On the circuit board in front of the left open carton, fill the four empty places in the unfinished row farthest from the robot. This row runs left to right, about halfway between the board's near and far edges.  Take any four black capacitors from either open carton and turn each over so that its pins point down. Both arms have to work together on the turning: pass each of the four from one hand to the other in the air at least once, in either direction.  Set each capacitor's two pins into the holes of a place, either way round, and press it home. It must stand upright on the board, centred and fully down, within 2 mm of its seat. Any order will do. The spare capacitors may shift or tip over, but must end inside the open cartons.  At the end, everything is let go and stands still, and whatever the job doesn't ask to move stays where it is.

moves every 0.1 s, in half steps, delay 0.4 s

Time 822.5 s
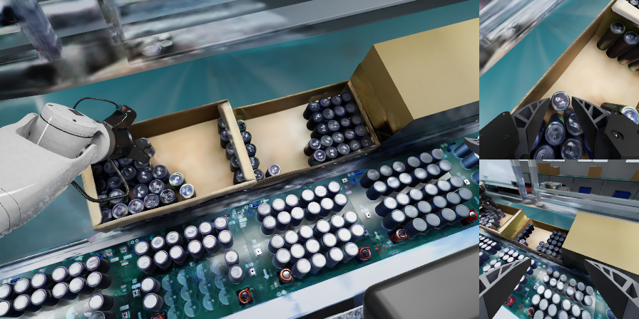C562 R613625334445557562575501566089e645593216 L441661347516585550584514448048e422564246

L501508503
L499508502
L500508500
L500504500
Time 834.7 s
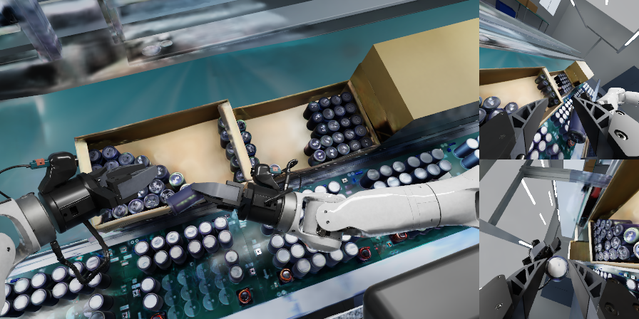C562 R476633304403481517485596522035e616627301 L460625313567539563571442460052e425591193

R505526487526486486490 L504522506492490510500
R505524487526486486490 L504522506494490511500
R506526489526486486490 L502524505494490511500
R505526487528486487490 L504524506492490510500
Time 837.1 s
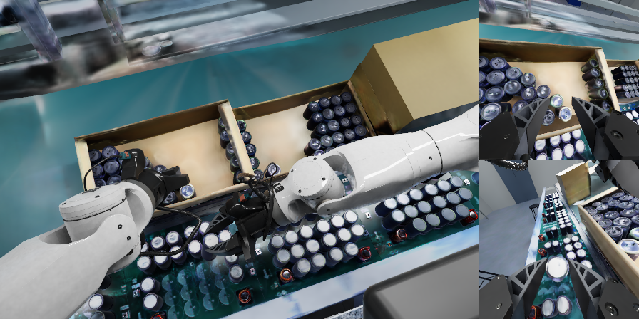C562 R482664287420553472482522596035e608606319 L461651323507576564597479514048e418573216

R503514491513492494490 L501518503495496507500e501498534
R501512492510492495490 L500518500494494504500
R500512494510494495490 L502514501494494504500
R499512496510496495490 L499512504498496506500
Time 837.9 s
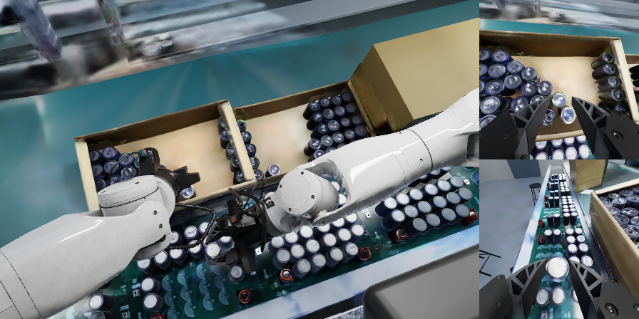C562 R483670284428565475473507596035e602604321 L462657324495580560597489523048e418568231

R501506496504498499490 L499508502
R501506498504496499490 L499508504499498504500
R499506496505496498490 L497510503499496504500
R499506497 L500508500
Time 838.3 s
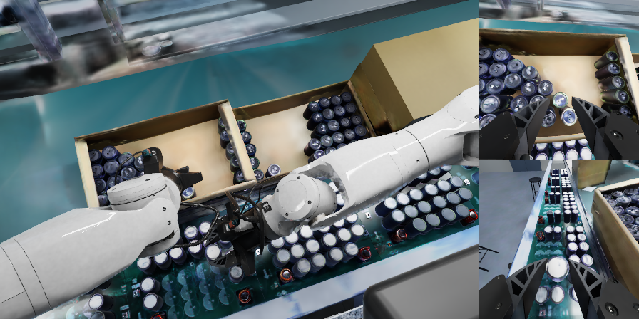C562 R483671283430567476472504596035e600604322 L462658324491581558596492525048e419567235

R498504499 L497508501497496503500
R500506500 L499508502497496503500
R500508500503500499490 L501508504499498504500
R501506498 L497508501499498504500
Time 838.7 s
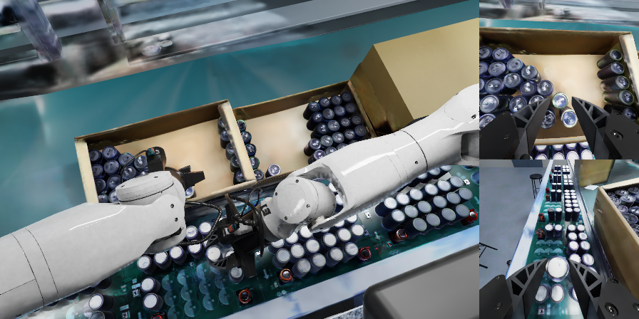C562 R484673283431568477470502595035e599604322 L462660325489581557596494527048e420566239

R501506498 L497508501497496503500
R501508498 L499508502497496503500
R498510499502498501490 L501506504499496504500
R498506499 L499506502
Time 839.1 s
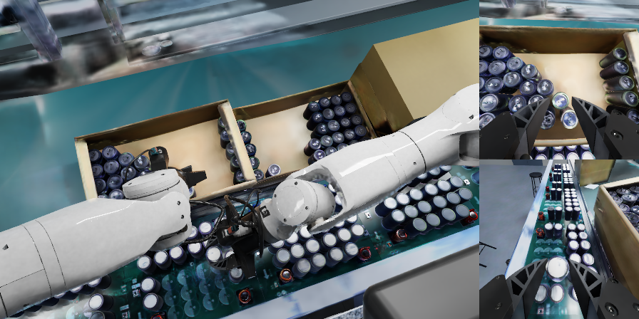C562 R484674283431569477470501595035e598604322 L462661325486582556596497529048e421566242

L499506502
L497504501e506492508
Le504492508
L496498501
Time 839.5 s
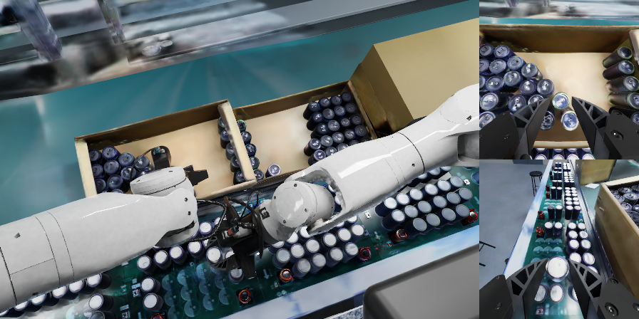C562 R484675283431569478469500595035e598604322 L462662326483582554595499531048e422565246

hold
hold
hold
hold
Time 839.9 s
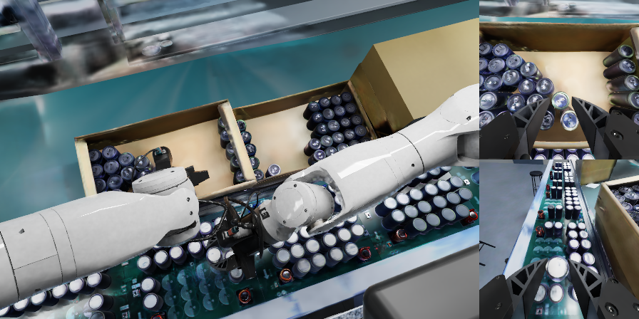C562 R484675283431569478469500595035e598604322 L462662325483582554595499531048e422565247

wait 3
R500512500 L502502501499500502494
R503524499 L502506501499500502494
R504530499 L502508501
R502530501 L500508500
R500530500 L500508500
R502530501 L501508498
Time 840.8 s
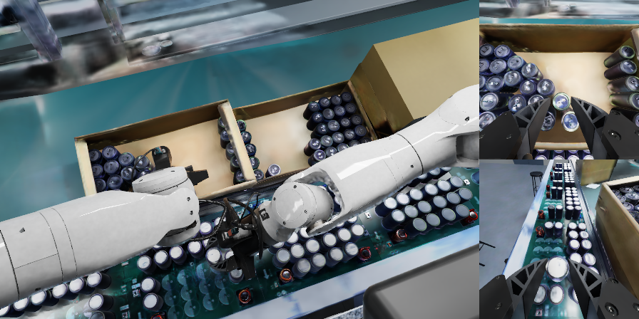C562 R484676282431569478469500595035e597605322 L462662326482582554595500532044e423564247

R502528501 L501510498
R501528503 L503510499
R500518500 L503506499e506490508
R500516500 L501506498e506488508
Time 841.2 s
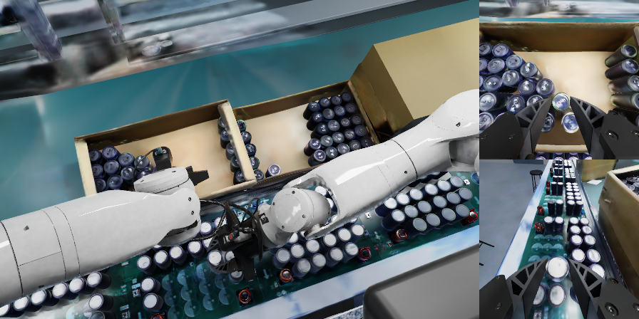C562 R484682282431569478469500595035e597607321 L462663326482582554595500532042e423565248

R499518502 L499502502
R501522503 L499504502
R502518501 L499504502
R502516501 L500506500
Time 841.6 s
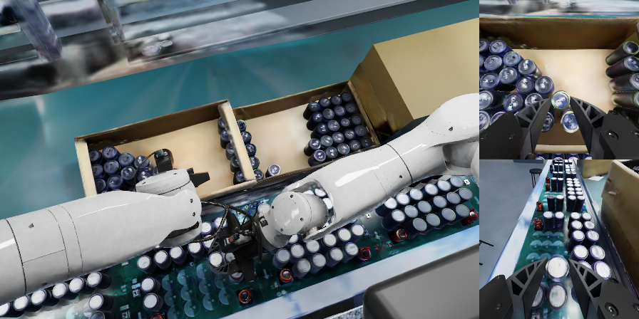C562 R484686282431569477469500595035e596609321 L462665326482582554595500532042e423565249

R502514501 L501506498
R500514500 L501506498
R500510500 L501504498
R499508502 L500506500
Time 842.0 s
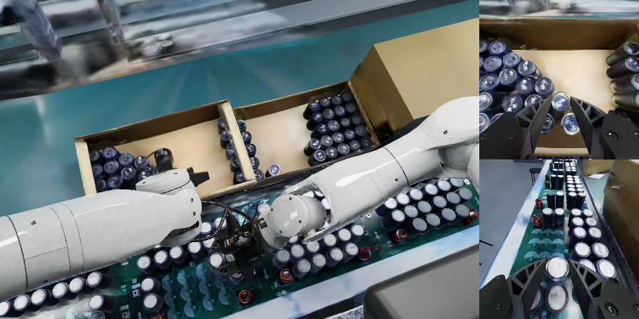C562 R484690282431569477469500595035e595610320 L462665326482582554595500532042e424564250

R501508503 L500510500e507492511
R502510501 L500512500e507492511
R501510503 L499508502
R500508500 L499506502
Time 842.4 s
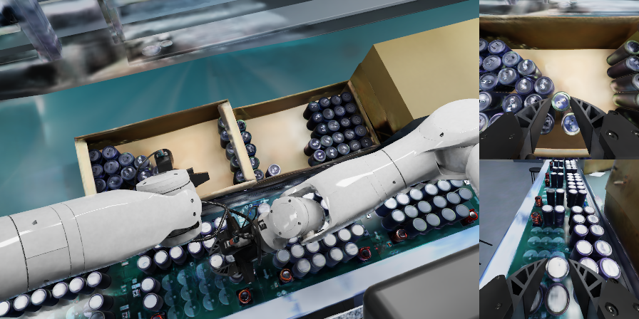C562 R484692282431569477469500595035e594611320 L462666326482582554595500532042e424564251

R501508503 L500508500
R501508503 L500508500
R501508503 L501508498
R501508503 L501510498
